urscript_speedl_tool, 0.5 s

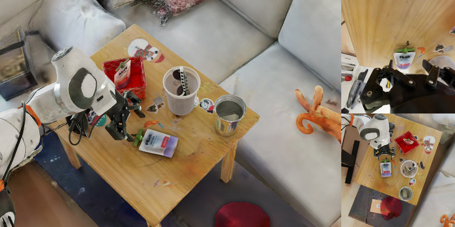R -107 1120 611, 51 83 -21, 35 2 94, 88. Camera 1180, 0 86 51, 100 0 0

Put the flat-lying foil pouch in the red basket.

speedl(in_tool([0.000, -0.001, -0.001, 0.00, 0.01, -0.01]), a=5)
rq_move(2)
